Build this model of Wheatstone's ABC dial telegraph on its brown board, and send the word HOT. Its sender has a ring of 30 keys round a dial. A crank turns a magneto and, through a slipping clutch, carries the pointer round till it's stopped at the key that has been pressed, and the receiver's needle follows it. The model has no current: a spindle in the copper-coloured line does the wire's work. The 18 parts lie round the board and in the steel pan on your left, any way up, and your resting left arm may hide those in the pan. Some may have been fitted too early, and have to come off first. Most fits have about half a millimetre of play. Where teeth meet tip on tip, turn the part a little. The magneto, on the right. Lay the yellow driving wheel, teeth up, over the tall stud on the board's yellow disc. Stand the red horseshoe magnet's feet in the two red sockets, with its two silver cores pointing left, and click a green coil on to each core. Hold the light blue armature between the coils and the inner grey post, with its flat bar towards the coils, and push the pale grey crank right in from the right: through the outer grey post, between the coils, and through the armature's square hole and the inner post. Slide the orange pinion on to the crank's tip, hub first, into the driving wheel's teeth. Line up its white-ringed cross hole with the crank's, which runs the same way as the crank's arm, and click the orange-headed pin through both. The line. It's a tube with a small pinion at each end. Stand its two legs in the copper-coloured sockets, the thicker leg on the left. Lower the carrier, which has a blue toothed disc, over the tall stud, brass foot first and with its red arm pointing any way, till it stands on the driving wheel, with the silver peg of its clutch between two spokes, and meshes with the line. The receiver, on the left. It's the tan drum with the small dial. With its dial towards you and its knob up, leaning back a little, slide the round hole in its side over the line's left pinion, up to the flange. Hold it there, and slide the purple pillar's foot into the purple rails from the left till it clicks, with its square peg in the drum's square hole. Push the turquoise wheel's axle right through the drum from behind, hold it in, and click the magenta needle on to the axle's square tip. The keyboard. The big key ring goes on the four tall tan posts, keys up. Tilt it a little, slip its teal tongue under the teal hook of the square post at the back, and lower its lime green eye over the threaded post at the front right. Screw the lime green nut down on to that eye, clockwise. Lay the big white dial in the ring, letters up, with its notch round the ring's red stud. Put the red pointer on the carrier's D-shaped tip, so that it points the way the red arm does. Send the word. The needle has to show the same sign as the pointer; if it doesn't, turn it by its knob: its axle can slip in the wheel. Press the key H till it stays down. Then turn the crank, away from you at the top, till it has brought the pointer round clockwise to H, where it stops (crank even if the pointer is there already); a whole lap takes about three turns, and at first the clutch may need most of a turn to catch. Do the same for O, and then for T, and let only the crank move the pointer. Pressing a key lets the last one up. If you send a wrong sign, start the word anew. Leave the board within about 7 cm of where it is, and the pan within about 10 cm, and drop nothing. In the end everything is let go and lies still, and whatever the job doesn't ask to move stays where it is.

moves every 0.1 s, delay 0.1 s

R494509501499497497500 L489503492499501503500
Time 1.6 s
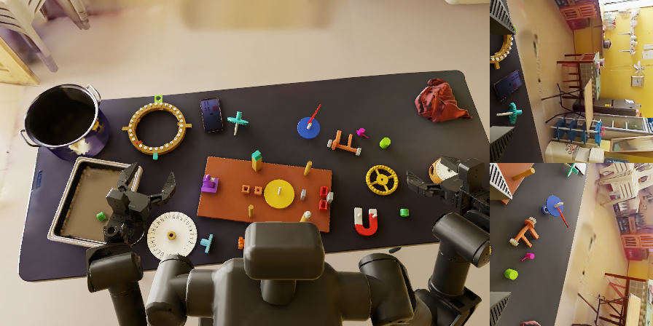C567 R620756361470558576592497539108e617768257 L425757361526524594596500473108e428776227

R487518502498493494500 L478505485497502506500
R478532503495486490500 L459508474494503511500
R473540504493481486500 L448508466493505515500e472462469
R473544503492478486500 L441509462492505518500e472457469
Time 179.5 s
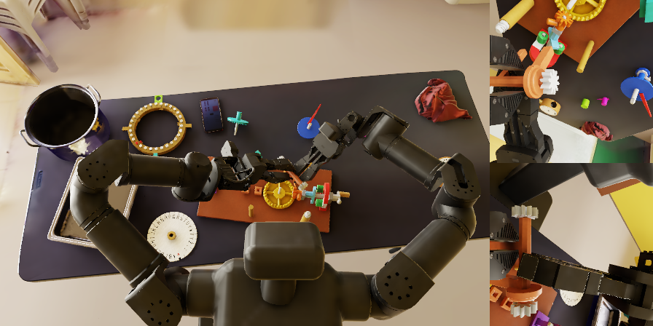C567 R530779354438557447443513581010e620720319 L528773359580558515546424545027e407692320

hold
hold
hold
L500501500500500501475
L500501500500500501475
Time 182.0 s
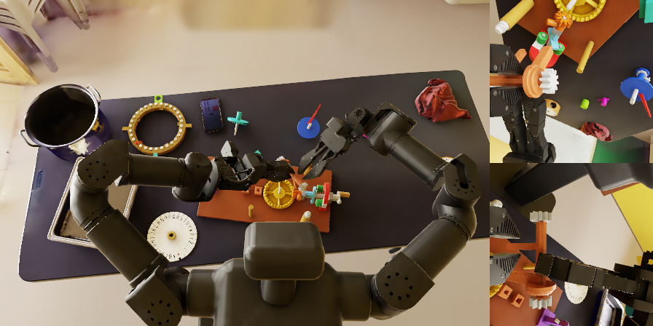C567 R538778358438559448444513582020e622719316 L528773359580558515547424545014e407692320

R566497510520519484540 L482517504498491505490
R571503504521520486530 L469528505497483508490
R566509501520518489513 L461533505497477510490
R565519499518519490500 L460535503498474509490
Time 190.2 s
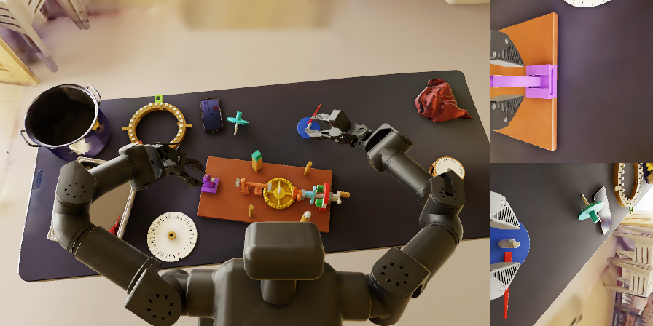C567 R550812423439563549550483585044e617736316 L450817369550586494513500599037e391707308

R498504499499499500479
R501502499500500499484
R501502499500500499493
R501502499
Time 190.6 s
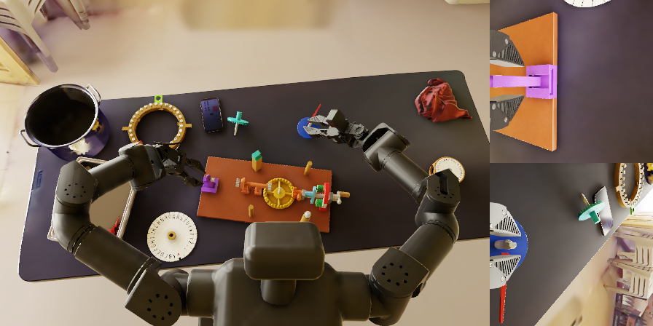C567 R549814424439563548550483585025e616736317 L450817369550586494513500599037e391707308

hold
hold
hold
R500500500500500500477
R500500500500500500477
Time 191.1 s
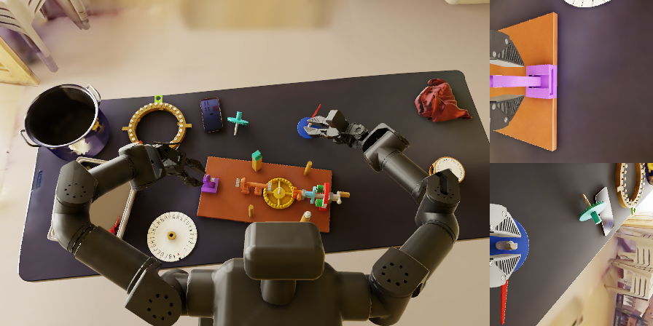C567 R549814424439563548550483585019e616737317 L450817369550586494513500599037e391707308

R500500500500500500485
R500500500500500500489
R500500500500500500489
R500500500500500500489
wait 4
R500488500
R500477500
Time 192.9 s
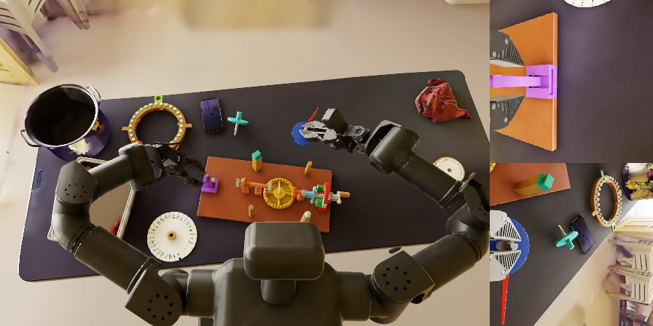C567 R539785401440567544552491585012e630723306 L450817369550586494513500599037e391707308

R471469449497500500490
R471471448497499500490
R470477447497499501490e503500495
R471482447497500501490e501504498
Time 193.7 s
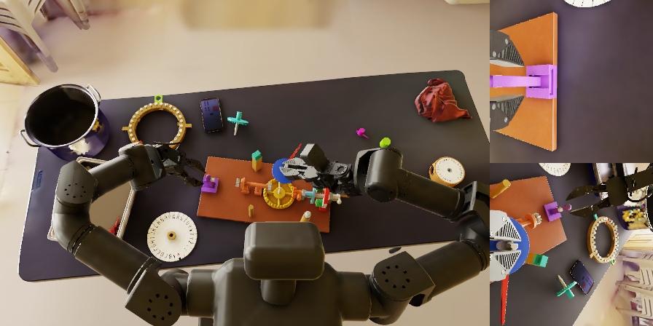C567 R521777363440571538553499585012e633722302 L450817369550586494513500599037e391707308

R498528498
R498528498
R498525498
R498521498
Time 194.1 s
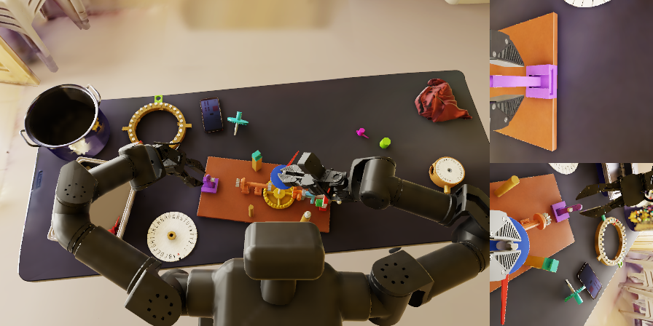C567 R521788362440571537553499585012e633726301 L450817369550586494513500599037e391707308

R498511499
R498503498
R497499500
R498499500
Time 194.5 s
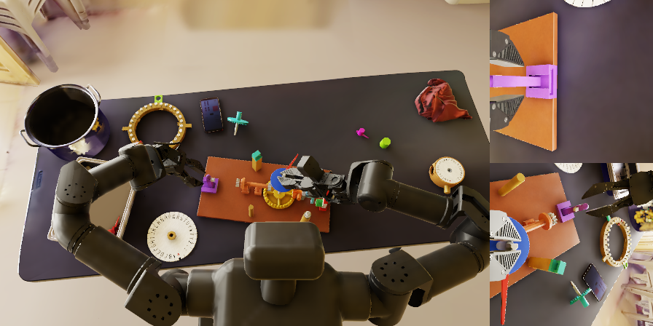C567 R520792362440571537553500585012e632728300 L450817369550586494513500599037e391707308

R498499500
R498498500
R498499500
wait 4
R500501500
R500502500
R500504500
R500505500
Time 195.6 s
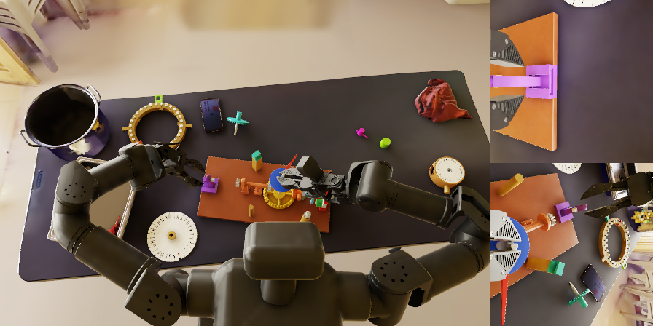C567 R520792362440571537552500585012e632728300 L450817369550586494513500599038e391707308

R500505499
R500505499
R500505499
R500505499
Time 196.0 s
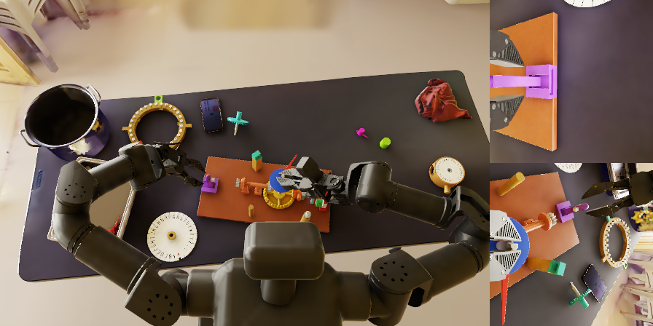C567 R520793362440571537553500585012e632729300 L450817369550586494513500599038e391707308

R500505499
R500505499
R500505500
R500505500
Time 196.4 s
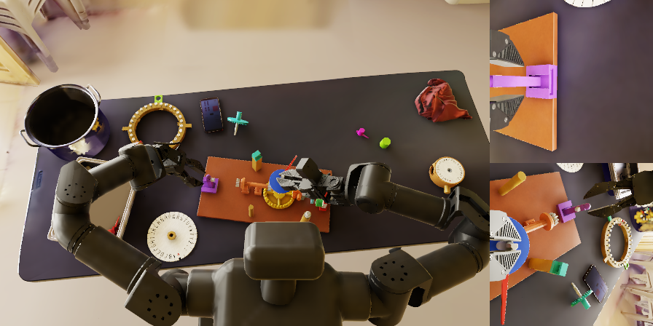C567 R520795362440571537553500585012e632729300 L450817369550586494513500599038e391707308

R500505500
R500504500
R500504500
R500505500
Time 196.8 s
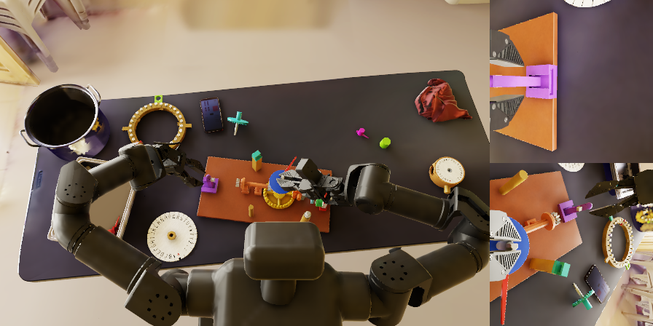C567 R520797362440571537553500585012e632730300 L450817369550586494513500599038e391707308

R500505500
R500504500
R500504500
R500505500
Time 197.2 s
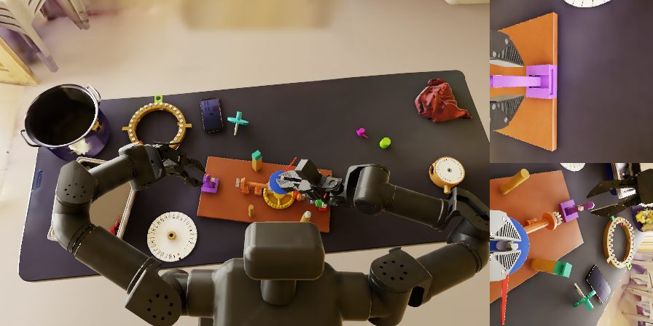C567 R520798362440571537553500585012e632730300 L450817369550586494513500599038e391707308

R500505500
R500504500
R500504500
R500505500
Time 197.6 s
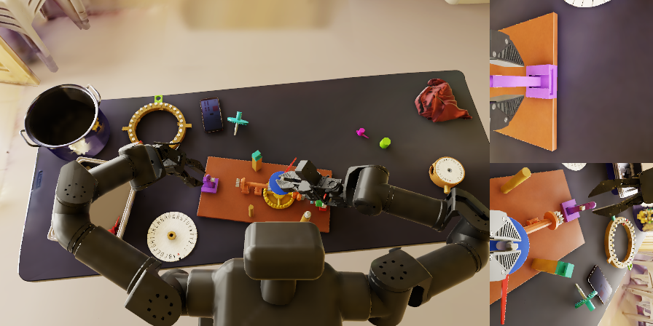C567 R520800362440571537553500585012e631731300 L450817369550586494513500599038e391707308

R500505500
R500505500
R500504500
R500504500
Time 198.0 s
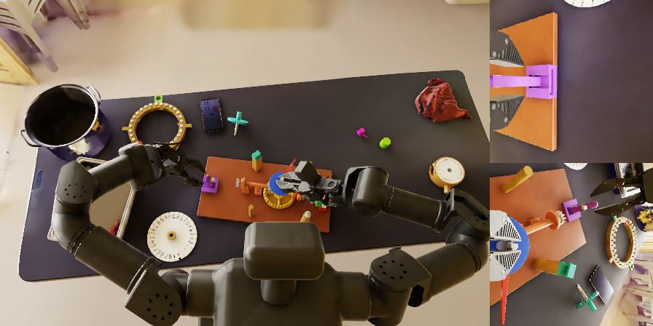C567 R520801362440571537553500585012e631732300 L450817369550586494513500599038e391707308

R500505500
R500505500
R500505500
R500504500
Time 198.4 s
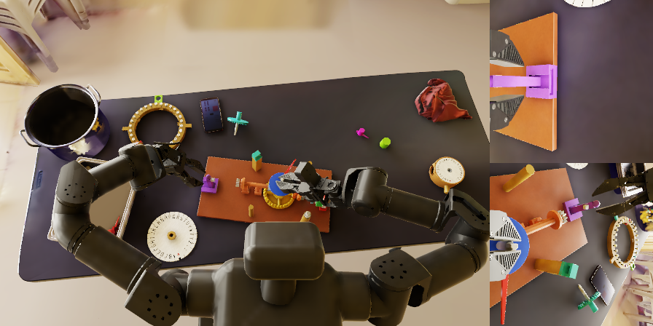C567 R520803362440571537553500585012e631732300 L450817369550586494513500599038e391707308

R500504500
R500504500
R500505500
R500505500
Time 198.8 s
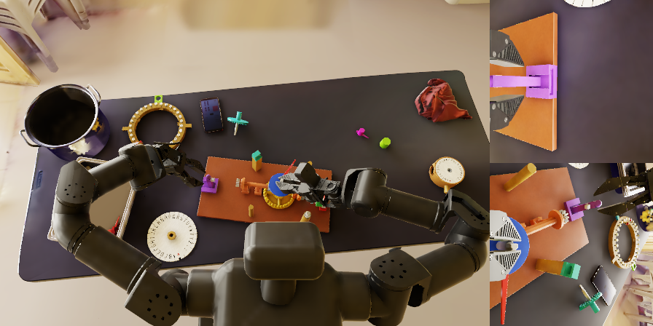C567 R520804362440571537553500585012e631733300 L450817369550586494513500599038e391707308

R500504500
R500504500
R500504500
R500505500
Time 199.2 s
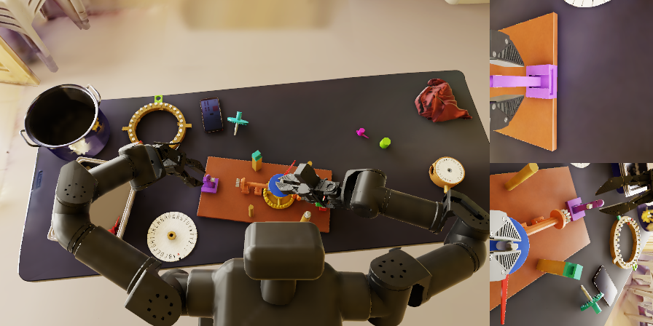C567 R520806362440571537553500585012e631734300 L450817369550586494513500599038e391707308

R500505500
R500504500
R501504499499500499490
R501504499
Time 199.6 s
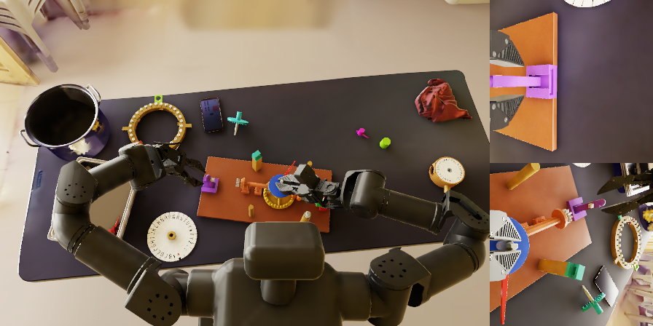C567 R520807362440571537553500585012e630734300 L450817369550586494513500599038e391707308

R501503499
R501503499
R501503499
R501503499
R501502499
R501502499
R501502499
R501502499
R501502499
R500501500
R499499500
R500499500500500500514
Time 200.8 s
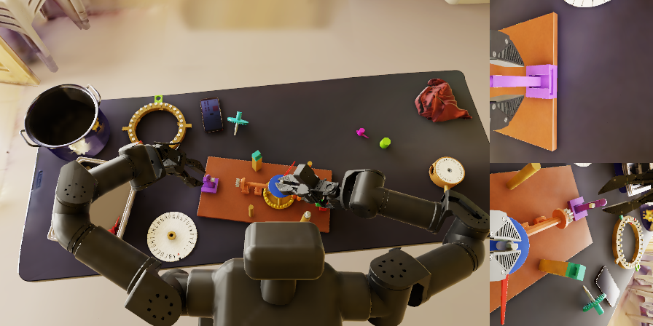C567 R520807362440571537553500585012e630734300 L450817369550586494513500599038e391707308

R500500500500500500510
R500500500500500501508
hold
hold
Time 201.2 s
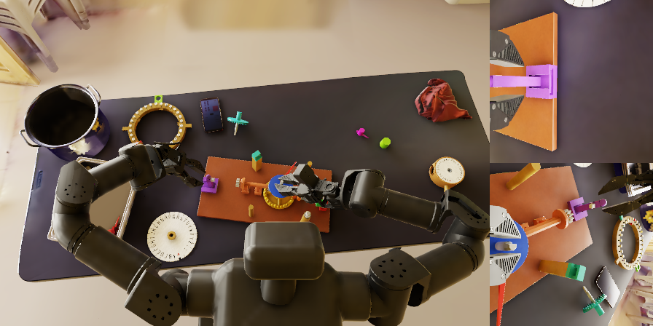C567 R520808362440571536552501585020e630734300 L450817369550586494513500599038e391707308

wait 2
R506491496
R513483491
R522478493502502497500 L506509500
R528479496503504495500 L512519499
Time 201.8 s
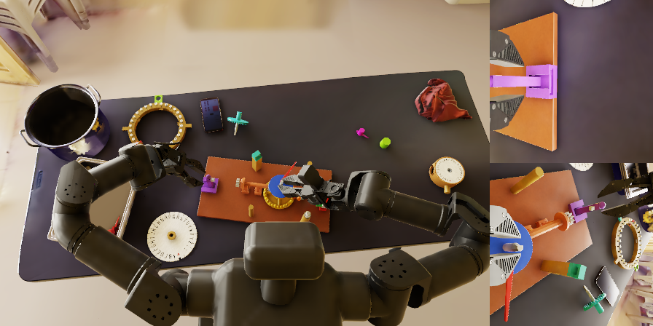C567 R524804359441572537553500585021e633731297 L451817370550586494513500599038e391708309

R548483504507511487508 L514524496
R568488512509518479508 L512523496
R569492510506518479506 L510519498
R565495509504518482500 L509516498
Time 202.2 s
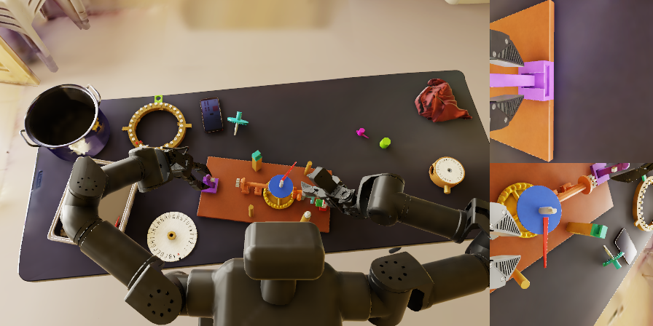C567 R546799362466578553566480572027e638724291 L456826369550586494513500599038e394711313

R564500508501520484500 L505509499500500500489
R564504506499521486500e500504497 L502503499500500500489
R565506507499521487500e500506496 L501501501500500500465
R564511502498521488500 L501501500500500500470
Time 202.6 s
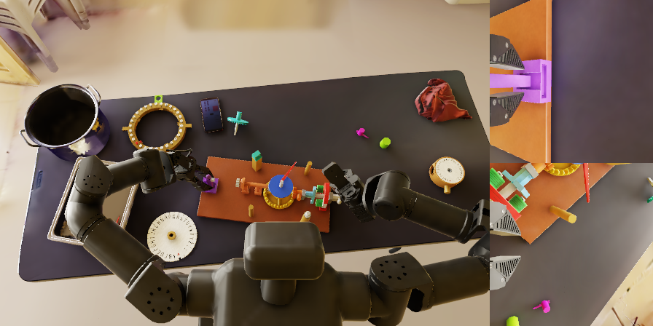C567 R574799366502581559578461550028e639722289 L457829369550586494513500599025e396712315

R563514500497521489500 L500500500500500500481
R564515500497521490500 L500500500500500500485
R564517499497521491500 L500500500500500500485
R564518497497520491500 L500500500500500500485
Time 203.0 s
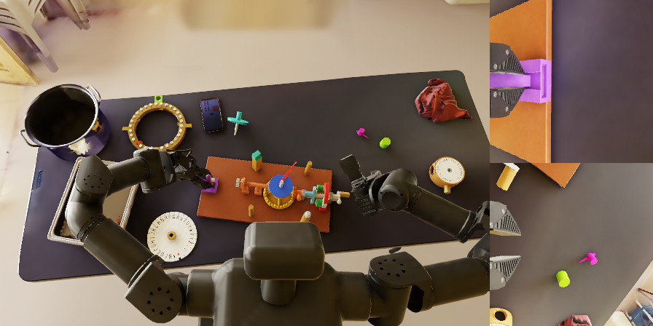C567 R601804367533579551582449526028e639724288 L458829369550586493513500599016e396712315

R563519495497519491500
R563519495497519492500
R563520494497517492500
R563519494498516492500e498511499
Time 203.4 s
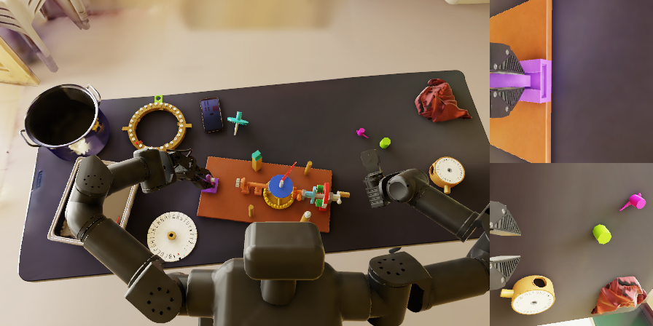C567 R628811366555575536579439505028e638726288 L458829369550586493513500599016e396712315

R563520492498514493500e498512498
R563520491497513495500
R560519491497511496500
R557516493498509496500
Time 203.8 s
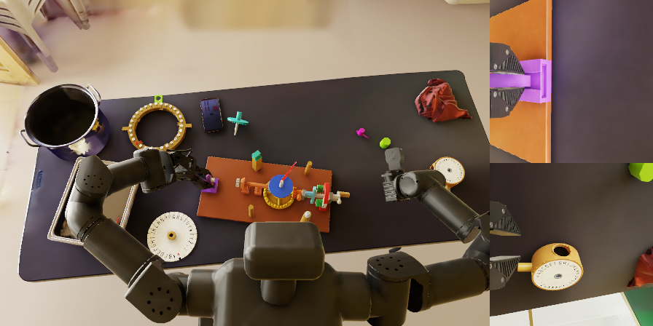C567 R654819364567571522573432492028e637729288 L458829369550586493513500599016e396712315

R541512493498506497500
R527508494498504498500
R511505498
R503502500
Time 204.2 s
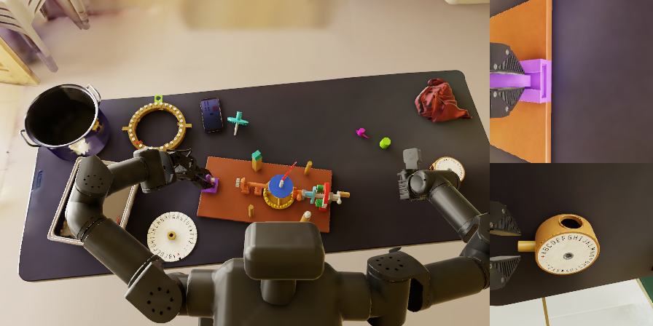C567 R670823362572568515570429488028e636731289 L458829369550586493513500599016e396712315

R498501502
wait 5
L499500500
L497500501
L495500501
L493500501
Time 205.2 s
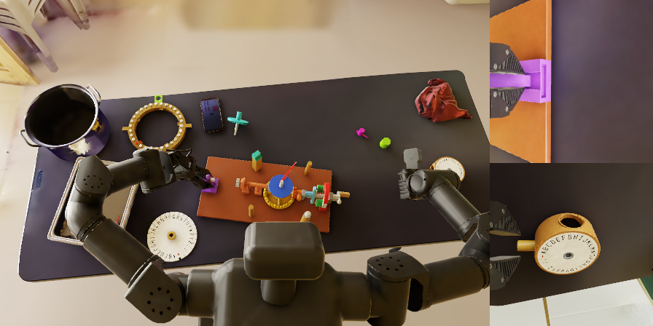C567 R670823362572568515570429488028e636731290 L457829369550586493513500599016e396712315

L490500502
L500500500
L500500500500500500490
hold
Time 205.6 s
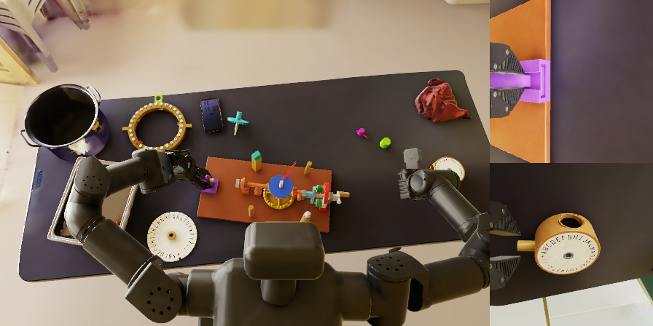C567 R670823362572568515570429488028e636731290 L457829368551586493513500599016e396713314

hold
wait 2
L498500501500500501490
L496500503500499502490
L494500503
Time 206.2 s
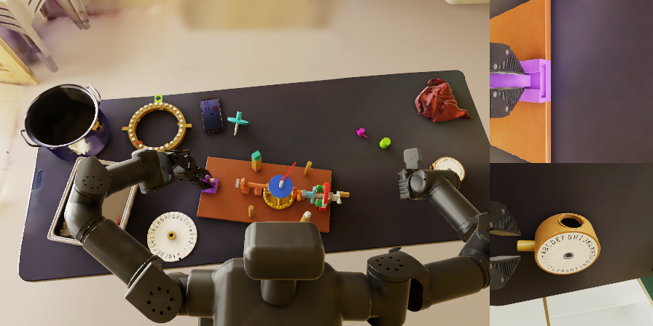C567 R670823362572568515570429488028e636731290 L457829368551586493513500599016e395713314

L492500503
L489500503
L488500504
L490500503
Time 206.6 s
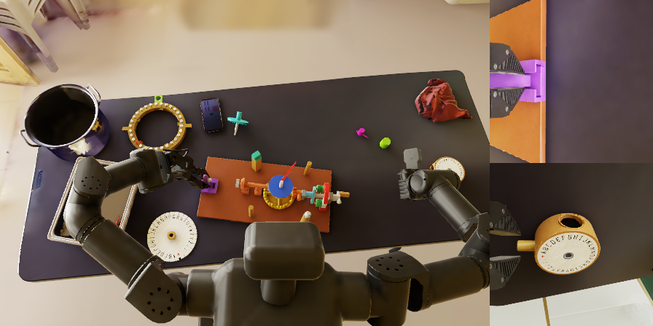C567 R670823362572568515570429488028e636731290 L454829369550586493513501599016e395713314

L490500503
L489500504
L489500504
L489500503
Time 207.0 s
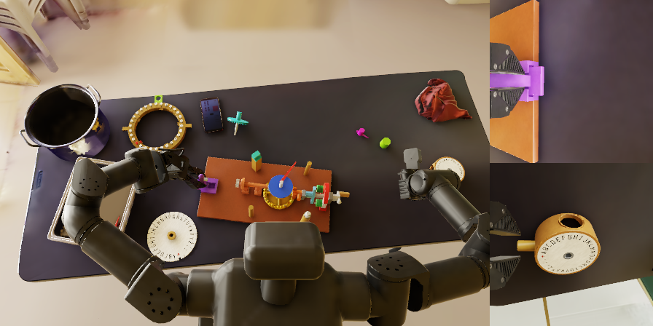C567 R670823362572568515570429488028e636731290 L450829369550586493513501599016e394713313

L490500503
L490500503
L490500503
L491500502
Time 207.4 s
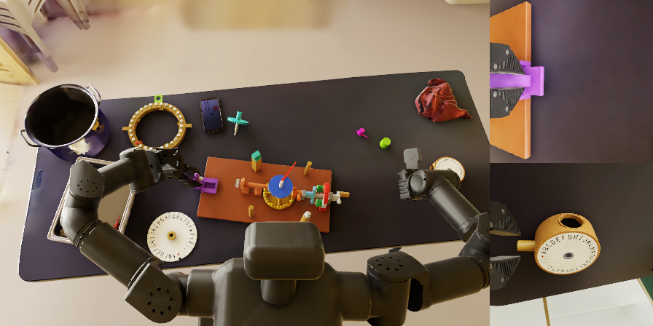C567 R670823362572568515570429488028e636731290 L446828370549587493513500599016e393713312

L491500501
L491501500
L491501500
L491501500
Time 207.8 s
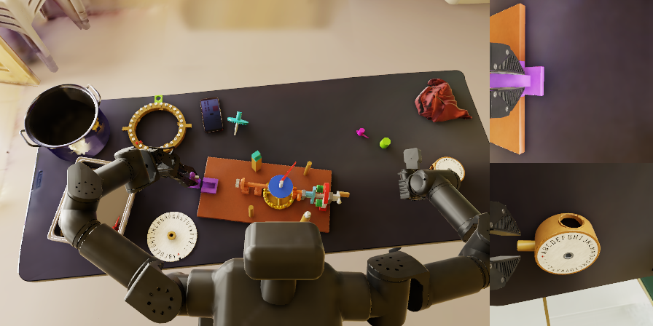C567 R670823362572568515570429488028e636731290 L442828371549587494513500599016e392714311

L491501501
L495501500
hold
hold
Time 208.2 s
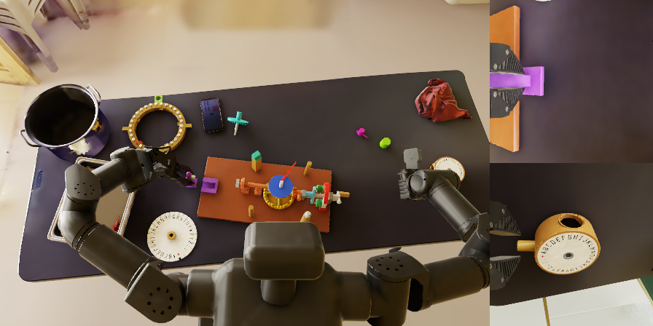C567 R670823362572568515570429488028e636731290 L439828371549587494512500599016e392714310

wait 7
R508507502
R516515503
R519517502
R517516502
